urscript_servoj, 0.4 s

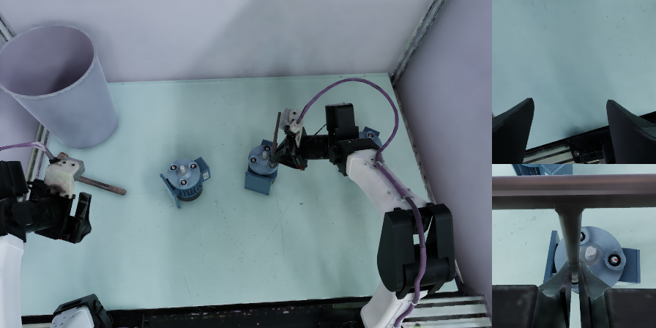R joints 11 106 76 -19 -61 -44, 398 -85 155, 14 92 -37, 99 -15 -1, 7. L joints 22 59 59 -66 16 33, 199 355 175, 48 -12 -87, -25 -97 0, 70. Camera -41 -21 926, 47 0 -88, 4 -100 2
servoj([0.1909, 1.8570, 1.3325, -0.3381, -1.0652, -0.7758]) # right
rq_move(235) # right
servoj([0.3773, 1.0315, 1.0300, -1.1530, 0.2784, 0.5736]) # left
rq_move(58) # left

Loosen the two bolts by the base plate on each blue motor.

servoj([0.1565, 2.0821, 1.6868, -0.9780, -1.3005, -1.3150]) # right
rq_move(255) # right
rq_move(56) # left
